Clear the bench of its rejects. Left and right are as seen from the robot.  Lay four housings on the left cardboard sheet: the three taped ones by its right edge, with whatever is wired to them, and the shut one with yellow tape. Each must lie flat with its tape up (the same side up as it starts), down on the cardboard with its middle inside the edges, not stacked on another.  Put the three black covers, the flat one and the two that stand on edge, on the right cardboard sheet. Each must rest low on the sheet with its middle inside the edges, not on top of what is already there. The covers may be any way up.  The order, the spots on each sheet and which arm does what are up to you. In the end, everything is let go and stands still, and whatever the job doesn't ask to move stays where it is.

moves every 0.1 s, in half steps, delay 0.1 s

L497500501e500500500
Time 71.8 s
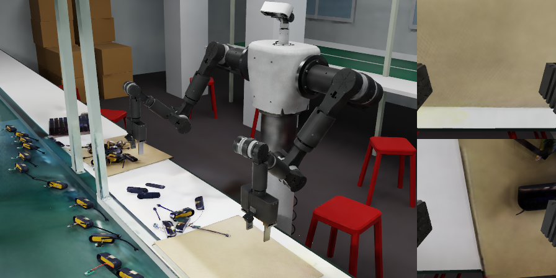C520 R419702755499600500446500584080e470682799 L544704577501600501444500583080e581680636

R498500503 L490500500500500500500e499500497
R497500505 L483500503499496502500e498500499
L474498506497494501500e498500499
L468498512497494501500e497498498
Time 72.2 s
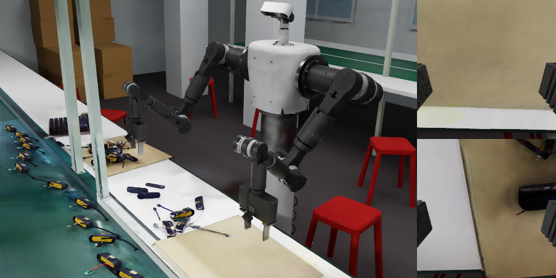C520 R419702755499600500446500584080e470682799 L542704578500600501440499580080e581680636

L461496515498492503500e497498498
L456496519498490503500e495498497
L451496522498490503500e495496497
L448494527501488503500e493496496
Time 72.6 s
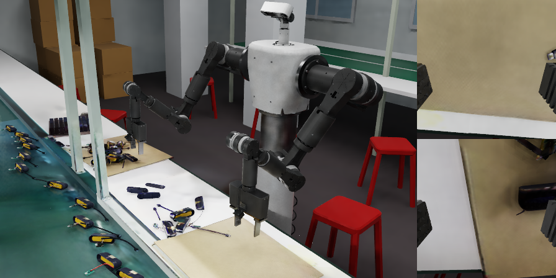C520 R419702755499600500446500584080e470682799 L532703583498600500432499574080e580680635

L446494533501486503500e491494496
L444494537498484503500e492496497
L443494541498484503500e492496497
L444496547501484503500e491494496
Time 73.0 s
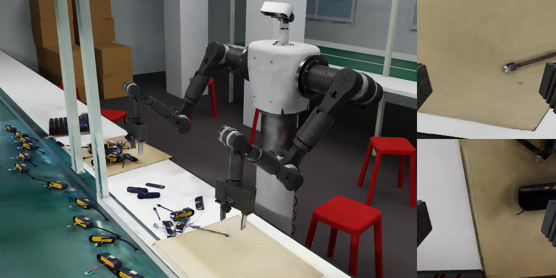C520 R419702755499600500446500584080e470682799 L521701591495600500422496563080e578679635

L444496551502482501500e489494498
L446496555500482500500e489494498
L448498559501482503500e491494499
L453500562501480503500e491496499
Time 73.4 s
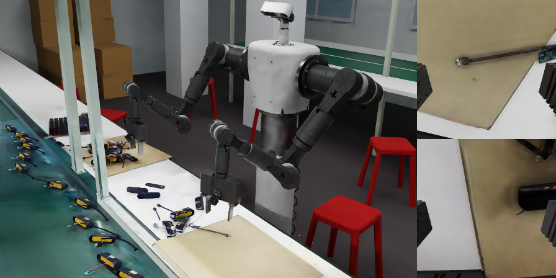C520 R419702755499600500446500584080e470682799 L511700601494600500414495551080e576677635

L458502566501480498500e491494499
L461502565501480498500e489492498
L465502566501480498500e491494499
L470504566501480498500e490494500
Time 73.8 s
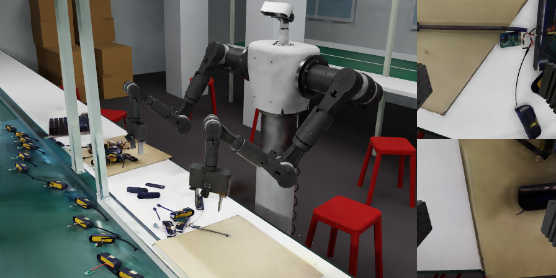C520 R419702755499600500446500584080e470682799 L501700617494600501405494532080e574676635

L473506564501480498500e492494502
L478508565499482497500e493494500
L483510561499482497500e493494500
L487510559499482497500e493496500
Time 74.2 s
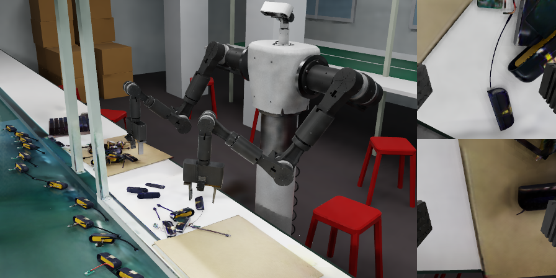C520 R419702755499600500446500584080e470682799 L497700630495600501401495516080e572675635

L491510557499482497500e493496500
L492512550499484497500e494496501
L496512545499486497500e493496503
L497510539498488496500e494496501
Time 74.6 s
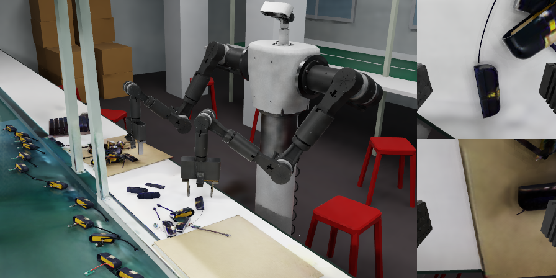C520 R419702755499600500446500584080e470682799 L495702642497600501400497501080e570674635

L498510535498488496500e494496501
L500510529499490497500e497498501
L501510523498494499500e498500499
L500508514498496499500e498500499
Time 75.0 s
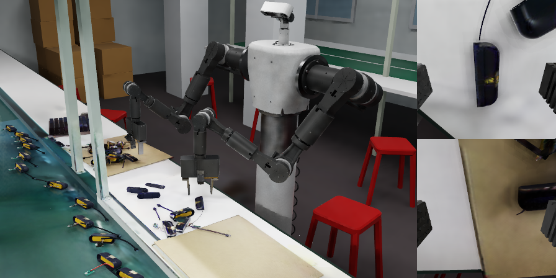C520 R419702755499600500446500584080e470682799 L495703649499600501400499492080e569673636

L500506507e498500499
L499504504e500500500
L499504502
L498504499
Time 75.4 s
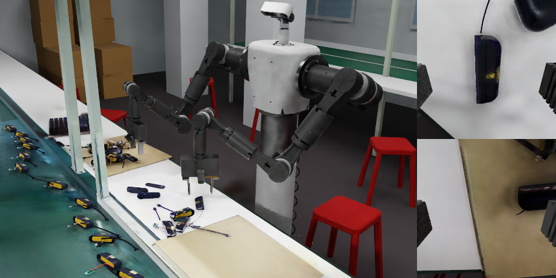C520 R419702755499600500446500584080e470682799 L495704650500600500401500490080e569673636

L498504499
L500504500
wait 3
L498514499e503500485
L497538501e511500459
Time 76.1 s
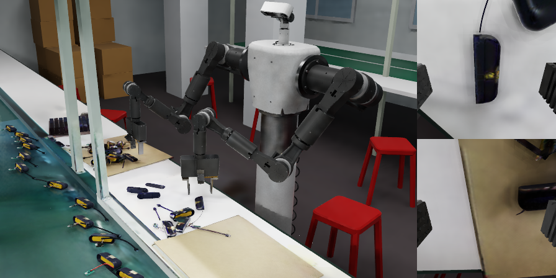C520 R419702755499600500446500584080e470682799 L495705651499600501400500491080e569673634

L502544497e511500455
L504524491e508502474
L503506492
hold
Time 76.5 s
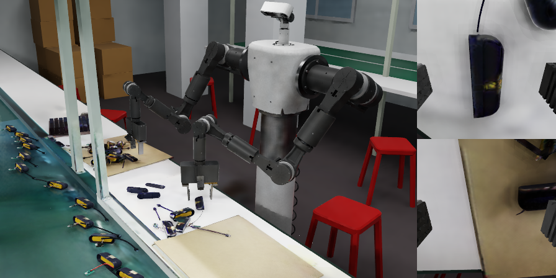C520 R419702755499600500446500584080e470682799 L495711651500600500400500491080e570673629

hold
hold
hold
L500506510500500500475
L501514520500500500475
